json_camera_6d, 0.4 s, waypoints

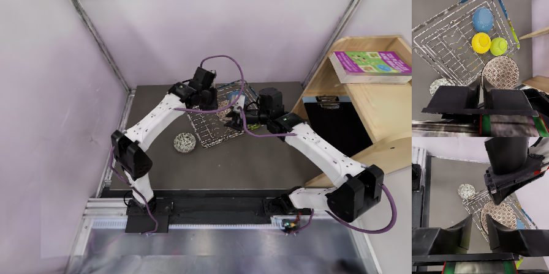R 84 -70 713, -88 -5 48, 19 -95 24, 36. L 45 -130 769, 43 -14 89, 90 2 -43, 4. Camera 854, -4 -49 -87
{"right": {"position": [0.084, -0.070, 0.713], "rotation": [-0.443, -0.305, -0.843, 0.191, -0.951, 0.243], "gripper": 0.036}, "left": {"position": [0.045, -0.130, 0.769], "rotation": [-0.039, -0.990, -0.138, 0.903, 0.024, -0.428], "gripper": 0.004}}

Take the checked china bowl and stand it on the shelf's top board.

{"right": {"position": [0.075, -0.072, 0.732], "rotation": [-0.436, -0.309, -0.845, 0.221, -0.947, 0.232], "gripper": 0.036}, "left": {"position": [0.045, -0.130, 0.770], "rotation": [-0.038, -0.990, -0.137, 0.904, 0.024, -0.427], "gripper": 0.000}}
